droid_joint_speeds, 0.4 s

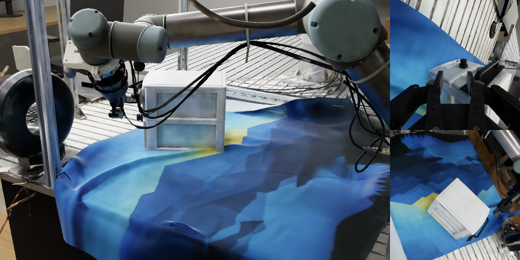R joints 22 -48 58 -103 -137 -5, 777 154 154, 32 -66 -68, 30 -61 73, 42. Camera 33 1107 564, 44 -82 -37, -88 -48 1

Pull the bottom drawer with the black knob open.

[0.02, 0.08, 0.07, -0.16, -0.20, -0.01, 0.52]
